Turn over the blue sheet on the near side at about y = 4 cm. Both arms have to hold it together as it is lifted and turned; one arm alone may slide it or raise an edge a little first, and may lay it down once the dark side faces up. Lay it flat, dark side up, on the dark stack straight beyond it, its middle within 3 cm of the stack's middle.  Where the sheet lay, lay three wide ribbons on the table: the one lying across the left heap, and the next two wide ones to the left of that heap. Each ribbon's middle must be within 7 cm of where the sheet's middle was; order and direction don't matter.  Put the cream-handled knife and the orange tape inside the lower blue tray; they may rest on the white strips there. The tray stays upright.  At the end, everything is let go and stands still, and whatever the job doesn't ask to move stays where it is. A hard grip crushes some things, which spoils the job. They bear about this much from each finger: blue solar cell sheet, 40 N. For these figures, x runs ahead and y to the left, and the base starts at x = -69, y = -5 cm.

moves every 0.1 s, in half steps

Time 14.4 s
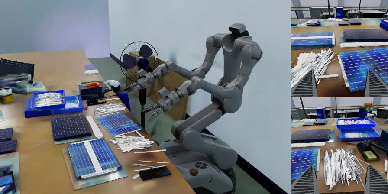C520 R462680757416545470468502595119e613657800 L500683653417547472467499594119e649657694 E500530

B504502500 E497498
B509503501
B514505501
B517506501
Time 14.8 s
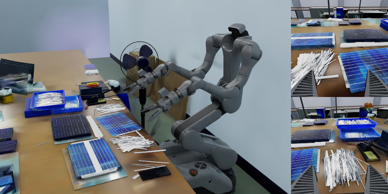C520 R461680756416545470468502595119e612657799 L498683653417548472467499594119e648657693 E500530

B519507501
B520507502
B520508502
B521508502
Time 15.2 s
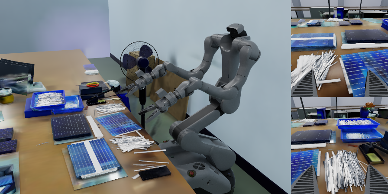C520 R457680753416545470468502595119e608657796 L495683649417548471467499594119e645657690 E500530

B521508502
B521508502
B520507502
B520507502
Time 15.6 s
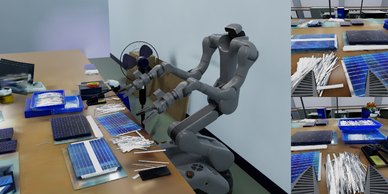C520 R454680750416545470467502594119e604657793 L492683646417548471467499594119e641657687 E500530

B520507502
B520507502
B520508502
B520508502
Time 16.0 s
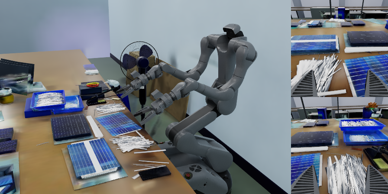C520 R450680747416545470467502594119e600657790 L488683643417548471466499594119e638657685 E500530

B516506501
B511504500
B507503500
hold
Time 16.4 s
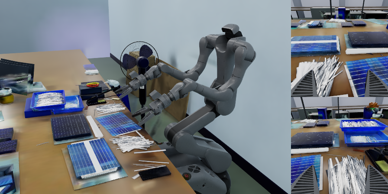C520 R447680744416545469467502594119e597657788 L485683640417548471466499594119e635657683 E500530

hold
hold
hold
R497512478501494498460 L493510514501498498460
R495524456504486495460 L485520529501498496460
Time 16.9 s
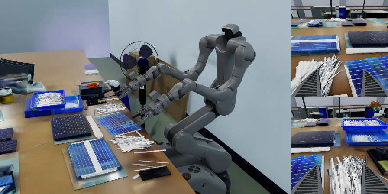C520 R447682741418546467464502593086e595657788 L484685642418549470466499594088e634657683 E500530

R495528445504482495460 L480524537502498494460
R492526446504484495460 L481522536502496494460
R494526447504484495467 L480522537502496494465
R493524444504482495491 L480522537502496494488
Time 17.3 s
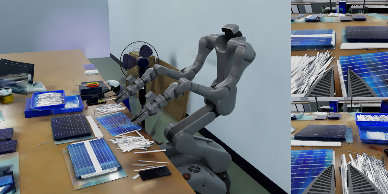C520 R446689729424551459453501588030e589653788 L481690649421553469463499593030e629656688 E500530

R491526448504484495500 L479522535502496494500
R491524448504484495500 L478522537504496495500
R492522450504484495500 L481520536e479488505
R491516461503488497500 L483516528501498496500e482488496
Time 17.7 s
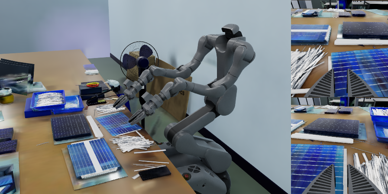C520 R445695719431555453443500582030e582649787 L477695657423556468461498592030e624654691 E500530

R493512468503490497500 L490514516
R497506480501494498500 L492504510
R495502485500496500500 L493504514501500498500
R498508482501494498500 L493506514
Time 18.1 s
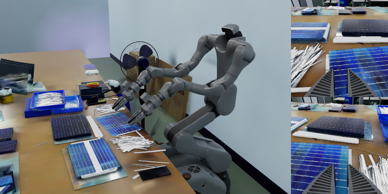C520 R444697715434557450440500580030e579645785 L475697658425557468460499592030e622652691 E500530

R499508480503494499500 L493506514503498499500
R497504484 L494506511e494492487
R498504487501496498500 L494504511e494492483
R501506485 L497504497
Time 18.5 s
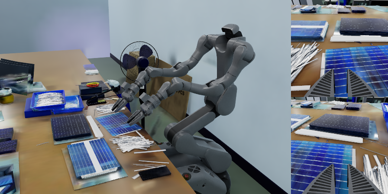C520 R444698712436558449438500578030e577643784 L474698661425558468460498591030e621652690 E500530

R498504487500496500500 L497504503499498497500
R501504485500496500500 L495504507
R501500492 L497502508
R500498494 Le499498491
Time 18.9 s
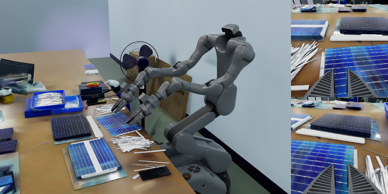C520 R443699711437558448436500577030e575642783 L474699662426559467459499591030e619651690 E500530

R502500494 Le501498492
R502500494 L499498496
R504500495
R504500495
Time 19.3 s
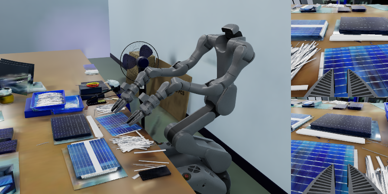C520 R443699711437558448436500577030e575642783 L473699662426559467459499591030e619651690 E500530

hold
hold
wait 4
R499518497501498498500 L499516497
R496534494 L498532495
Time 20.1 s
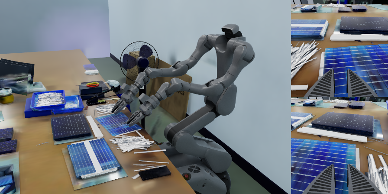C520 R444702710438559447435500576030e575641783 L473701661426558467458499591030e619650689 E500530

R494526498 L501532498
R498516499 L502522501
R501512503 L505516504
R505512504 L511518506
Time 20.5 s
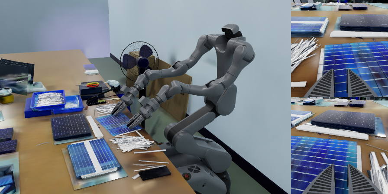C520 R444705709438558447435501576030e574640782 L473704661426558467458499591030e620651689 E500530

R511514506 L512516507e510504489
R512516507 L514516507e513506488
R519514511 L518516502
R524514515503504499500 L522514504501504496500
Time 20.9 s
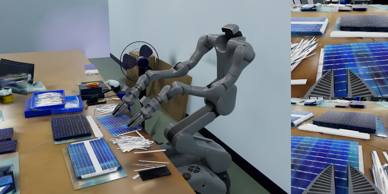C520 R446705709438557446435500576030e577643783 L474704662425557467458499591030e622652688 E500530

R527514518503506499500 L525514507501506496500
R531514520503508499500 L528516506501506496500
R534514523501508498500 L529516508501508496500
R539514523501508496500 L533514510501508496500
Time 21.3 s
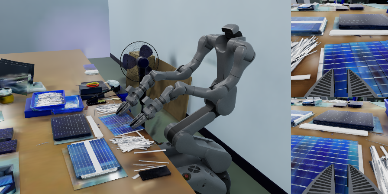C520 R452705711435557450438500579030e585650785 L479704662424558470463498593030e627654686 E500530

R540514523501508496500 L533514510501508498500
R541514521501510498500 L533516510501508498500
R539514521503510499500 L533516510501510496500
R541516521503508499500 L533514510499510496500
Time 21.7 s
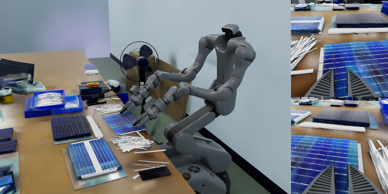C520 R460705714432557453443499582030e593655786 L483704663422557475468498595030e633657684 E500530

R541514521501508496500 L533514508499508496500
R541514521501510496500 L531516509501508496500
R539514521501510498500 L531516509501508498500
R541514521501508498500 L533514510501508498500
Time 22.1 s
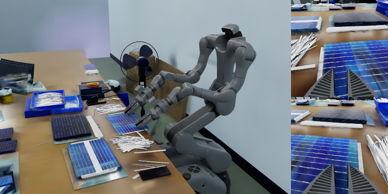C520 R467705716430557457447500585030e602658786 L488704664421557479473499596030e638658681 E500530

R540514523501508496500 L533514510501508496500
R539514523501508496500 L533514510501508496500
R524514515503506499500 L523514506499506496500
R510504512 L514504503
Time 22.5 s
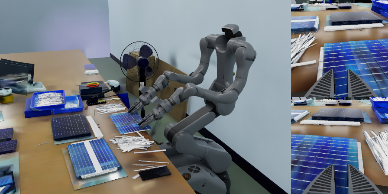C520 R473705718429557460451500587030e608660786 L492704666420557482477499597030e642659679 E500530

R505492510 L509492503
R507474511 L513476505
R509460510 L515460505
R505474508 L509472505
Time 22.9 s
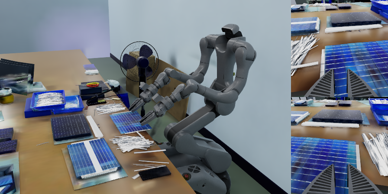C520 R474700719429558460451500587030e608660786 L494700666421559482477499597030e642659679 E500530

R502494507 L503492503
R500502506
R501504504 L503502503
R501504504 L503502503
R500504506
R501504504
hold
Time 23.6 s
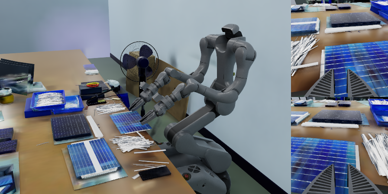C520 R475699719429558461451500587030e609660786 L494699666421559482477499597030e642659679 E500530

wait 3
R512502496509496510500 L512502502486506503500
R524502492520492520500 L522502504471510504500
R530504494525490526500 L530506500463512503500
R529504496525490526500 L529504498462512505500
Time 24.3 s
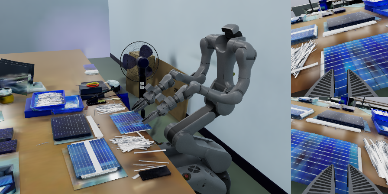C520 R479699718424554464448483584030e614663790 L497699669419554478484514598030e648660677 E500530

R529506496525490526500 L529504496462512505500
R529504496525490526500 L531504496462512505500
R530504494525490526500 L530502498462512505500
R530504494525490526500 L530502500464512506500
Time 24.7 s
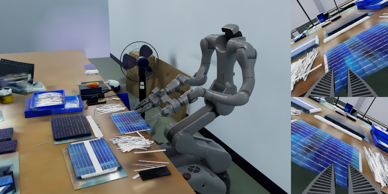C520 R486700715416543467449455573030e620665798 L504700670414543472492542590030e657658671 E500530

R530506494525488524500 L528502499464512506500
R530508494525488524500 L527504501463514503500
R525508494526490527500 L527504501463514503500
R525510494526490527500 L526504499462512505500
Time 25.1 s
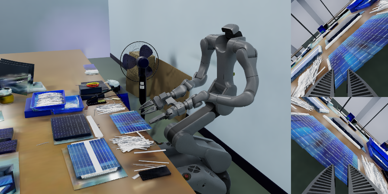C520 R493701713411533468454433559030e623667804 L509700671410532470498564577030e662656666 E500530

R521510495525490526500 L523508500462512505500
R518510496525488526500 L519510501463514503500
R514512497525488524500 L515508499463514503500
R509508499525490526500 L511506498462512505500
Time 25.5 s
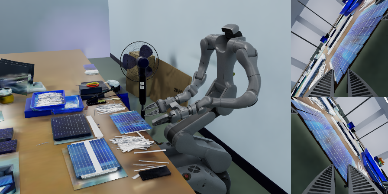C520 R497703713409524466462419544030e623667809 L513703672407523472502580560030e664654663 E500530

R503506497525490526500 L507506498462512505500
R501508496525490526500 L505508498464514506500
R496506499525490526500 L501508496464514506500
R496510501525490526500 L499510497463514503500
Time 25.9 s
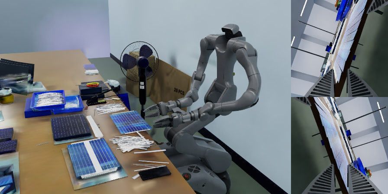C520 R499706712408512462478405524030e621667811 L515705673404512476503594534030e662652660 E500530

R493508502525490526500 L497508497462512505500
R494510500526488527500 L496508494462512505500
R492510499526488527500 L496510499464514504500
R491510501525490526500 L494508498464514506500
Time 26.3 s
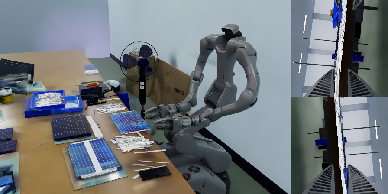C520 R500708712410503457494400506030e618666812 L515707673402504482502599511030e658652660 E500530

R491504501513494516500 L497504497477508504500
R492500499505498504500 L496500499493502502500
R495496496 L496496505
R496496499 L499498504
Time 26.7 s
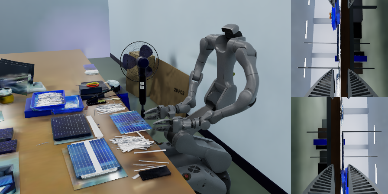C520 R499709712411500455500400500030e616666812 L515708672401501485500600502030e656652660 E500530

R496496499 L499498504
R496498499 L499498504
hold
hold
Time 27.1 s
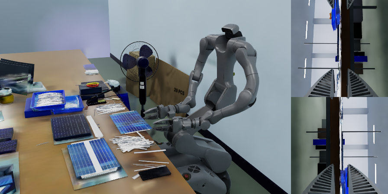C520 R499708712411500455500400500030e616666812 L515708672401500485500600501030e656651660 E500530

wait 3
R479500492 L479502492
R461500486 L461502486
R454498479 L451498482
R454496481 L455500484
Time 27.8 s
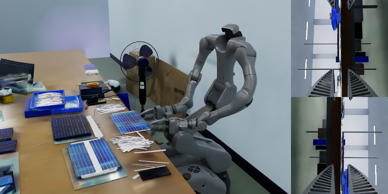C520 R492709709411500454500400499030e612665807 L508708670401500486500600500030e651651661 E500530

R470496489 L472500488
R477494494 L479502492
R477498494 L479504492
R482486496500502494500 L486492493503500492500
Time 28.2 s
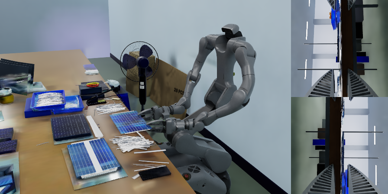C520 R488709707411501454499400499030e609665804 L503708669401501486501600501030e647650661 E500530

R492474499502502488500 L495480496505500485500
R494468504502502490476 L501474492507498488475
R498478506503500491476 L505482493506498489475
R501488503502500494493 L504494495503500492493
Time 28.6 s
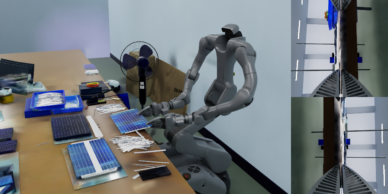C520 R487705707411509455491400497003e607664810 L503704669401510487509600504003e651647655 E500530

R499490504 L502494494
R499496504 L502498494
R499496504 L501500496
R499498504 L500500494
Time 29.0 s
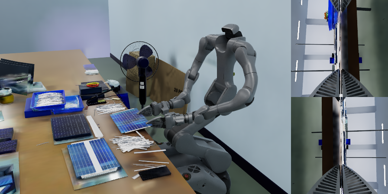C520 R487704707411509455491400497003e607664810 L503703669401510487509599504003e651646654 E500530

L500502494
L500502494
L501502496
L501502496
L501500496
L501500496
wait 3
R497496501499502497500 L497494497499500497500
R493492502497502497500 L493484495494500498500
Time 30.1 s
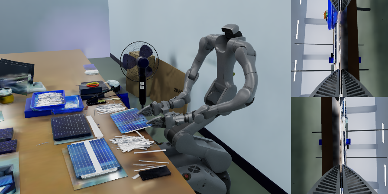C520 R487704707411510455490400497003e607664810 L503703668401511487511599505003e651646654 E500530

R487484500489504496500 L485464495488502498500
R483478500482506496500 L476450496482506496500
R481474495479506494500 L469438491478506496500
R479474492477506494500 L465434490476506496500
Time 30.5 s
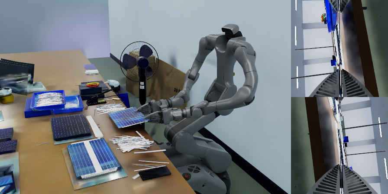C520 R483698706410507457488401509003e607664808 L498693668401513489514599492003e649641650 E500530

R481474493479506494500 L467436490478506496500
R480476491479506494500 L465436491478506496500
R476476489477508494500 L460434492478506496500
R472474488476508496500 L458430493475506497500
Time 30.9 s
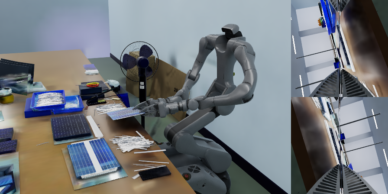C520 R479693705408504461485404525003e607664803 L491682667402515491517596477003e645634645 E500530

R480480491482504496500 L468446495481504499500
R478480490482504496500 L467446498484504498500
R471476492478506496500 L461442501478506496500
R466470488474506495500 L455430501475508497500
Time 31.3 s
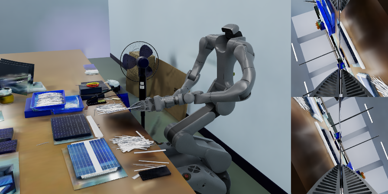C520 R475690704407502464484408536003e607663798 L485673667402517492519592465003e641629643 E500530

R478480490482504496500 L468448501483506500500
R478478490482504498500 L469448504481504499500
R472478488476506496500 L462444505475506497500
R467470486474506495500 L455430507474506497500
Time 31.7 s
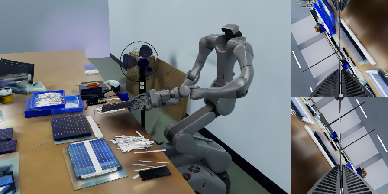C520 R470685702406500467483415549003e605661792 L479663667402518494519586452003e636623641 E500530

R479480488484502496500 L471454504484504498500
R480478491482504498500 L472452507483504500500
R476476489474504495500 L465444513474506497500
R473472486472504494500 L462436512474506497500
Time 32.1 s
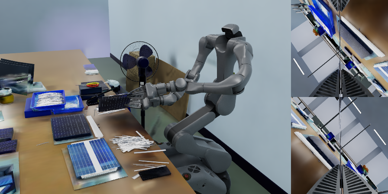C520 R464680699405498470482424563003e603659785 L472653669402520494520576438003e631617640 E500530

R476468485472504496500 L465432515473506499500
R478466484470504495500 L465430519469504497500
R481472487474504497500 L470440517474504497500
R483468488472504496500 L473436522473504499500
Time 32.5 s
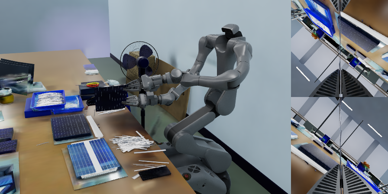C520 R460675697404495473482437576003e601655779 L466642672403522493520563425003e624610641 E500530

R484466486468502495500 L473434526467504497500
R489470490474502495500 L478444524475504497500
R491470488474502497500 L480442527473502499500
R490466486466502494500 L479438533465502496500
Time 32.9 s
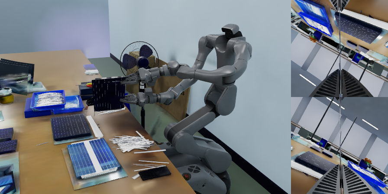C520 R458670695403494475481451585003e600653775 L463633676403523490520549415003e619604642 E500530

R493470491474502497500 L483448528475502497500
R495468490474500497500 L485448531473502499500
R493466489464500493500 L483446541463502495500
R494458487460500492500 L480436550462502495500
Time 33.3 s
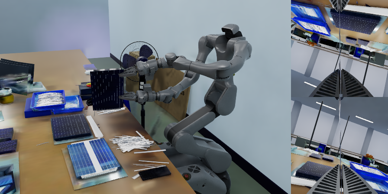C520 R456663694403492478481473594003e600650771 L459623683404524485521527406003e611596646 E500530

R497458486460500492500e493490489 L482438551460500494500
R497458486460500494500e490490492 L483444553459500496500
R493454491461500496500 L480446555459502496500
R495458492460498494500 L480456555460502494500
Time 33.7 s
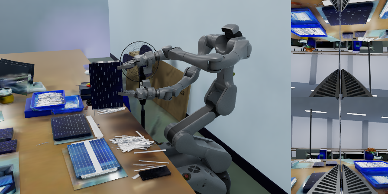C520 R455656692402492480479501598003e599647768 L456614693405524479522500402003e602586655 E500530

R498458489460498492500 L480458555460500494500
R500460489460500492500 L482464555460500494500
R500460489458500493500 L482470555458500493500
R500460489458498493500e493490491 L483474551458500491500
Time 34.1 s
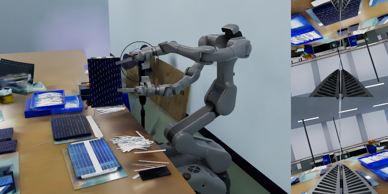C520 R455651690402493481480525595003e599645765 L453610701407524472522476405003e594578667 E500530

R500458489460500492500e493492495 L485476552460500492500
R497456497462502493500 L487478553460502494500
R502456494460500492500 L490482552460502494500
R507456492460500492500 L494486547460502492500
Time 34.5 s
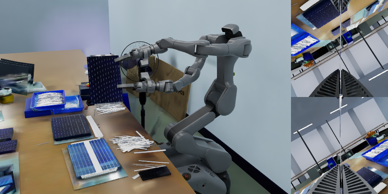C520 R455643689402495482482553583003e599643763 L450608711408521466519448417003e588571684 E500530

R511456493460502492500 L496490545458502491500
R513456494460502492500e499492491 L499494544458502491500
R515452495458502491500e497494497 L503494544460502492500
R513446500462504495500 L508490541460504492500
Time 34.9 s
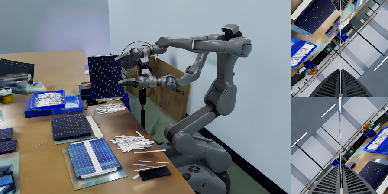C520 R457637687401497484487572568003e600642761 L450608717409518462515429431003e587567698 E500530

R518446498460504492500 L513492539458504491500
R525442494458504491500 L517492534458504491500
R529444498460504492500e503494492 L523496532460504492500
R535444498460504492500e501498498 L530496528460504492500
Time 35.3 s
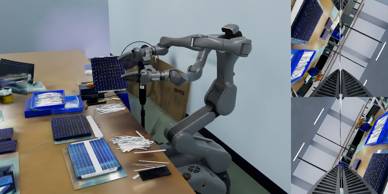C520 R462626686401500487494590544003e603639757 L455608724410512459508411456003e588566710 E500530

R533434503462504493500 L535490528460504492500
R538432501460504492500 L540488523460504492500
R545434499462504493500 L545490516462504493500
R532460501474504495500e494496498 L530494511475504493500
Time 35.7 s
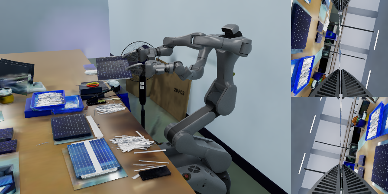C520 R470615686401502489500598521003e605638755 L462607727409507459502402478003e589564713 E500530

R513480500488502498500 L511494506488502498533
R499490502 L503494503496500501533
R499496504 L503498503497500501517e508482518
R497498501e472504513 Le510480519
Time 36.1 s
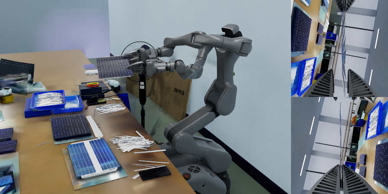C520 R471613686401503489501598519003e603637756 L463608728409508459501402481034e590563715 E500530

R483500494e463492508 L502478507
R461494501 L506488506
R461492490 L510498502
R461496486 L512502502
